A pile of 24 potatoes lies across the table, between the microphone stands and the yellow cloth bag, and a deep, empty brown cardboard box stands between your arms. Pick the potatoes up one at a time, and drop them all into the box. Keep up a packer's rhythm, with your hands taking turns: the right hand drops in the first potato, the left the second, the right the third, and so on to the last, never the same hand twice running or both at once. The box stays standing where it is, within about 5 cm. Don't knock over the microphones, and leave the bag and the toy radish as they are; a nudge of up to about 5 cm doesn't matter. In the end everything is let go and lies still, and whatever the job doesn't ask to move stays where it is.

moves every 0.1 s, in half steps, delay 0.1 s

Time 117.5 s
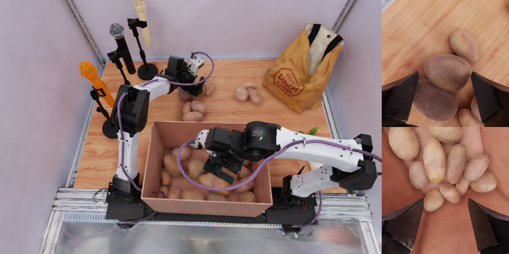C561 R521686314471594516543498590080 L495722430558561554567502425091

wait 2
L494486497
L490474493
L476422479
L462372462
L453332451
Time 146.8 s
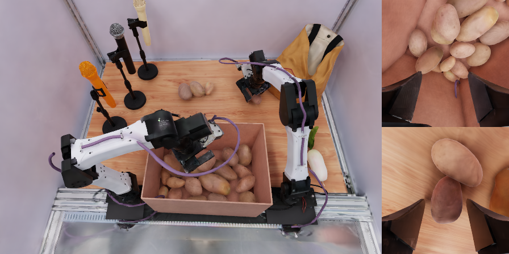C561 R564733418493594533586489549074 L490685322529594517548501412080

R500498500500500500460 L500492500
R500498500500500500460 L500484500
R500498500500500500460 L499454504503504494500
R497498500500498500460 L497424508504506487500
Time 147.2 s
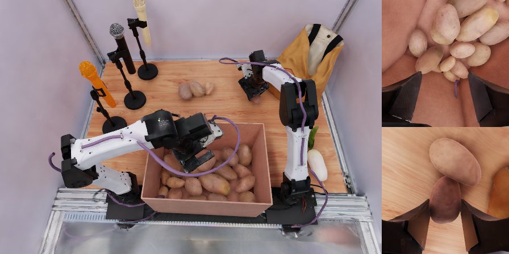C561 R564733418494594533586489549050 L490685322529594517548501412080

R497492497500498500460 L492396525508508483500
R497484497500498500460 L482386541510510482500
R493448487 L468396561511512486500
R490412479 L462406572514514489500
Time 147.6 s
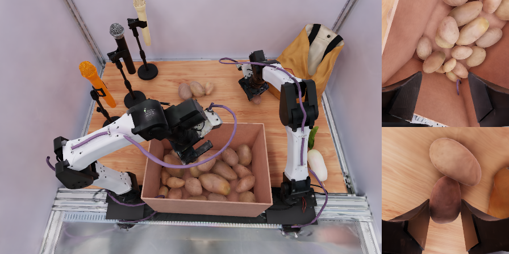C561 R564733418494594533586489549050 L490671326539590520546500411080

R477358455507496501490 L461426582514518494500
R467308439518494504490 L465438586514522497500
R450266428535490510490 L471456595514526503500
R437260413544486513490 L478470599513528504500
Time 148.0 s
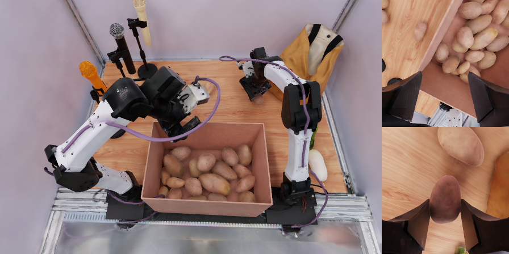C561 R562716411493594534586489550050 L483657343546584527543505410080

R434286393540482514490 L482484603513530507500
R436316386531482514490 L484494605511532506500
R437338382523480514490 L488506606510532507500
R436346377517478514490 L491516606509532506500
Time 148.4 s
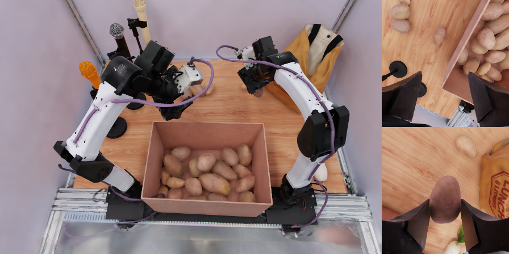C561 R552685396483585551582484555050 L479656360546584529535513407080

R436346369511476514490 L495530605506530506500
R436336366510474516490 L498540602503530506500
R433338355507474516490 L505554595500528506500
R436352341500474514490 L510564592501528504500
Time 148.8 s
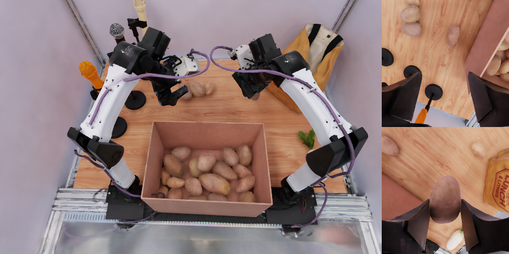C561 R543668380474582551576485564050 L477662374544587524525514404080

R434402316489476511490 L519580569497526503500
R438446304479478507490 L523594551496524501500
R447508304473482499490 L528610520489522503500
R452542312472486494490 L534618500487520504500
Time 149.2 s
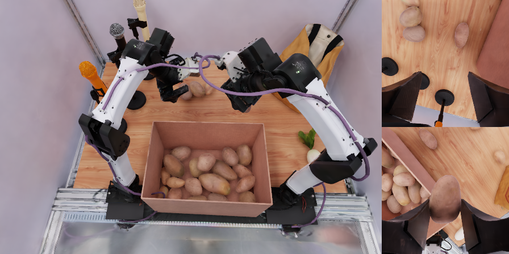C561 R528655354461583541564492577050 L477674383542589518514513402080

R465582345477492489490 L540614486486516503500
R474610370479496485490 L544610476487516501500
R487616428487502485490 L545590474489514500500
R486606472494504492490 L541576476492510500500
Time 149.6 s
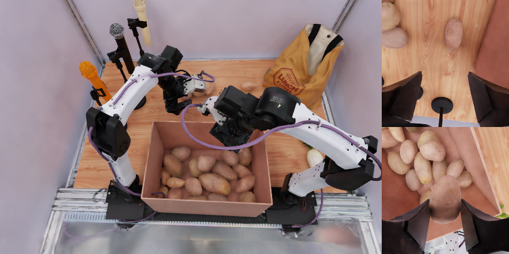C561 R523671327470593521553498585050 L480693379538592506507504400080

R484570504501506501490 L532550487493506499500
R482540513506504508490 L525540491493504499500
R480504514509502514490 L518526496
R482490513509500514490 L513522496493500499500
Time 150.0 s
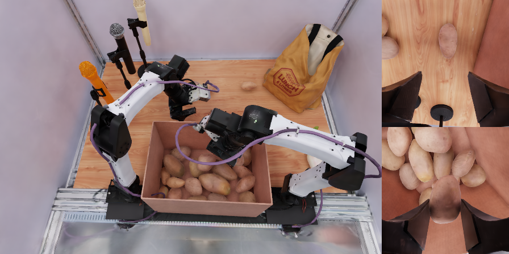C561 R523686324478596517554498584050 L483700378538592504503504400080

R487482510509500511490 L511520494492500500500
R493482507509500511490 L511518491492500500500
R496482507507500510490 L510518490492500500500
R496484507507500510490 L510516490492500500500
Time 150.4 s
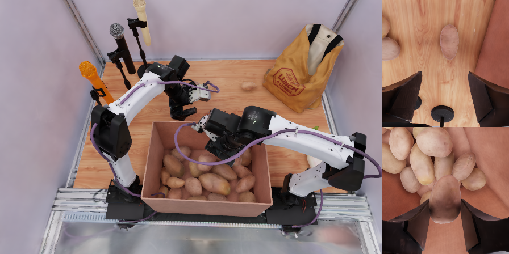C561 R522686324477596517554498584050 L483700378538592504502504400080

R497484506506500508490 L508514491492500500500
R499490504504500504490 L504510493494500500500
R499496504 L503504494
L501498496
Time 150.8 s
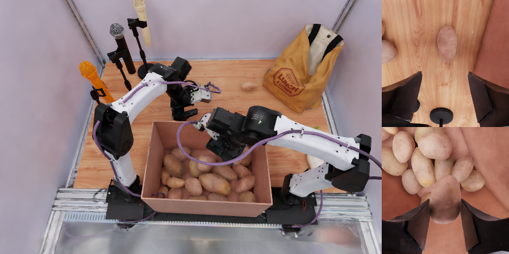C561 R522684325473594520555498584050 L484702377538593502502501400080

L500496497
hold
hold
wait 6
R497500500500500500531 L501516499
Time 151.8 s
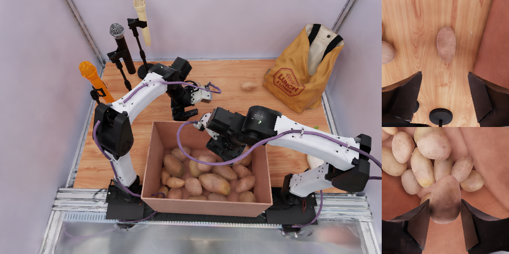C561 R522684325473594520555498584050 L485702377538593501502500400080

R497500500500500500531 L507536499500498500500
R499498499500500500529 L514574500
L524598507
L531608514506498497500
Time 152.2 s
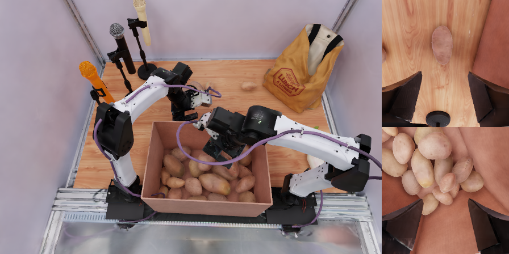C561 R522684325472594520555498584081 L484711374536593498502497400080

R501504499 L533610521507498496500
R501504499 L533598527508496497500
L530586527510496496500
L526564528510498496500
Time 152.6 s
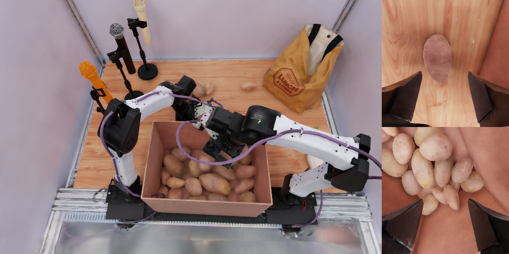C561 R521684325473594520555498584081 L487725373536593497502496400080

L520550525508498497500
L514536523507498499500
L511530517506498500500
L506524511
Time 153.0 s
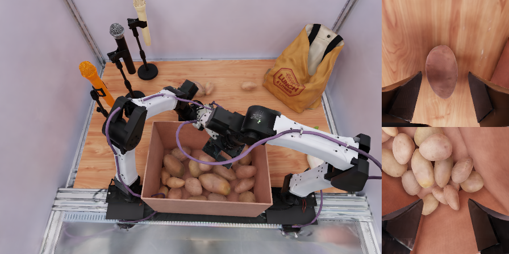C561 R521684325473594520555498584081 L489731375538592500503498400080

L504520510
L501518507
L501516507
L500516506
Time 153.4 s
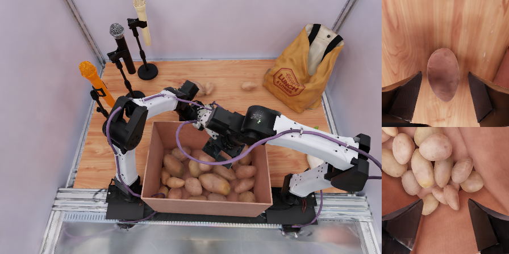C561 R521684325473594520555498584081 L490732376539592500503499400080

L500518506
L497516506
L497510506
L497504506
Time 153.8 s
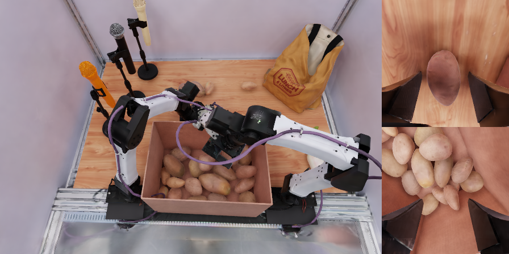C561 R521684325473594520555498584081 L490734376538592500503499400080

L499498504
hold
hold
hold
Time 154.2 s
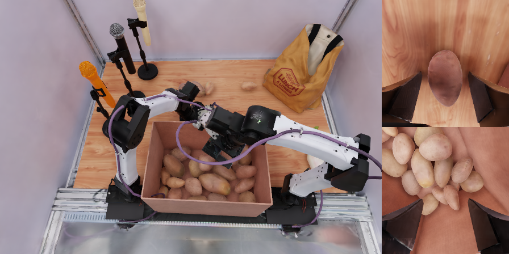C561 R521684325473594520555498584081 L490734377537593501504500400080

R503492500501500501480 L500498500500500500460
R503484500501498501480 L500498500500500500460
R507450501506496506485 L500498500500500500460
R508414503509494511500 L500498497500500500460
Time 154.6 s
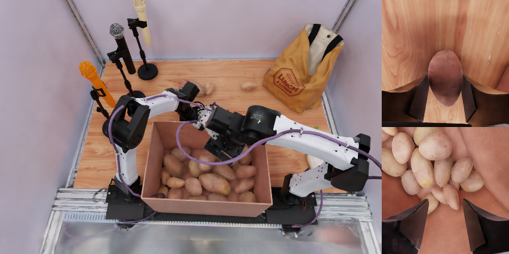C561 R522683325474594520555497584061 L490734377537593501504500400051

R521386521514492514500 L499490499500500500460
R537380537517488514500 L500484500500500500460
R558402566520488506500 L494448511
R567420583523484500500 L487414524
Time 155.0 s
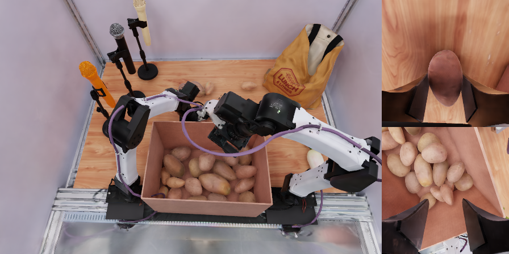C561 R524668329465590527554496584061 L490734376537593501504500400051

R567440594523478494500 L475364557508498494490
R558452600524474493500 L466330585518496487490
R549468607524470490500 L448310598525490483490
R543480613524468487500 L440296595530488481490
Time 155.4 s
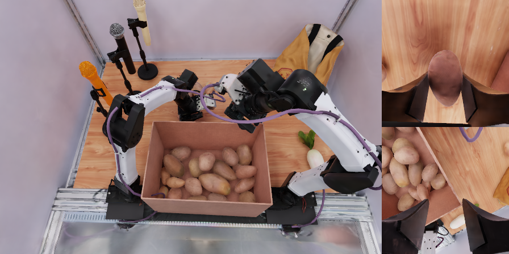C561 R537657348468587538552482584061 L486717387538592506508504400051

R537494616523466486500 L445284564531488480490
R532502621524466487500 L454276536530488481490
R526516624525466489500 L467280476523486480490
R522528626525466489500 L480286429520484480490
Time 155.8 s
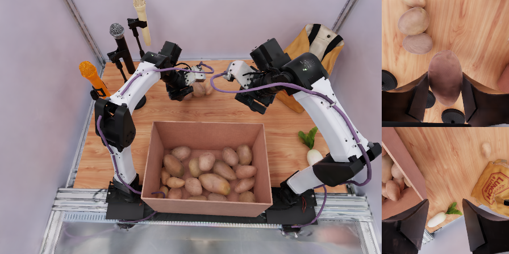C561 R546659363473587541543473586061 L480693398542588522516516403051

R519546623521466487500 L492308377510478479490
R515560624517468486500 L498324349506474477490
R512566627513468487500 L513350327498474479490
R511568626511470489500 L516374319490470482490
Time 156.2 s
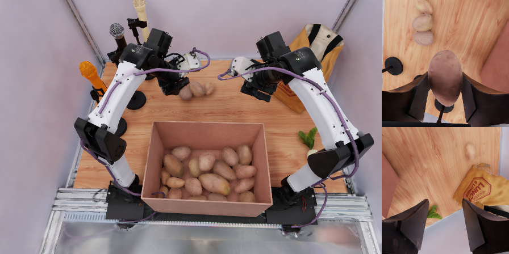C561 R553669382479588543529464589061 L480665379548582531527519406051

R509568624510472490500 L515408315482466487490
R509570622507472490500 L515436312476464490490
R506572622503474492500 L510490316470462499490
R508572623500474492500 L508528325470460504490
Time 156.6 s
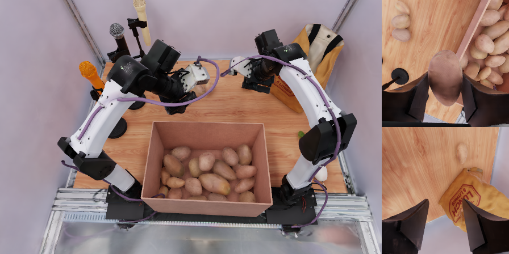C561 R558683398483591539517464592061 L487655349549584525535508407051

R506562624500476494500 L501584357473458513490
R505554620500478497500 L501622388475456520490
R502546603499480501500 L493626445486458520490
R499544583497484503500 L494608489496462513490
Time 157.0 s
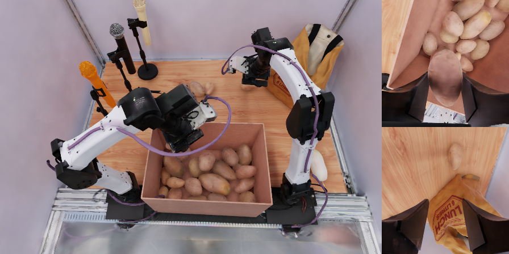C561 R561695416487593534508467594061 L485674325531594514545499411051

R495532551494486503500 L503568517503472500490
R492522528494490506500 L509538523507480493490
R489506511497492506500 L514506523510488487490
R490498501499494507500 L513494521510492487490
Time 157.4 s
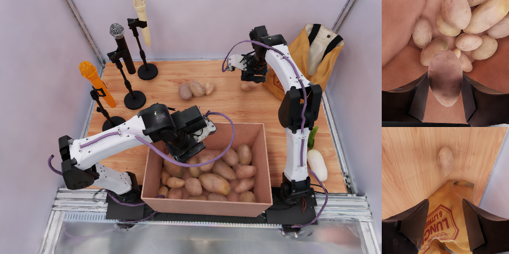C561 R561701423487594531504469595061 L484685324523596514553500415051

R492494500500494508500 L509488520508494489490
R490492501500496508500 L504488516508494491490
R492492500500496508500 L501488516508494491490
R492492500500496508500 L500488514507494493490
